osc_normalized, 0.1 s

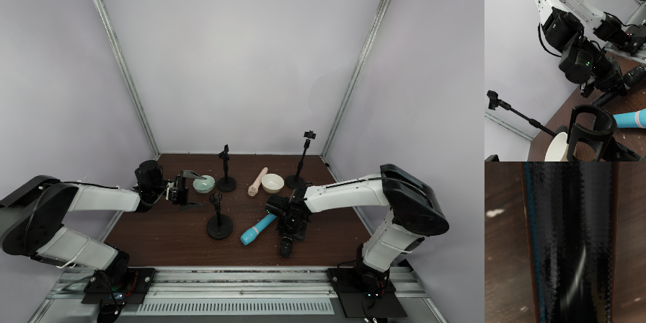R 148 -190 23, 8 -8 -99, -43 -90 3, 34. L 204 145 224, -14 -99 -1, -62 9 -78, 91. Camera -187 11 670, 79 -2 -62, -1 -100 2

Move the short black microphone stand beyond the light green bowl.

[0.018, 0.108, 0.126, 0.103, 0.004, -0.006, 1.00, 0.000, 0.000, 0.000, 0.000, 0.000, 0.000, -1.00]
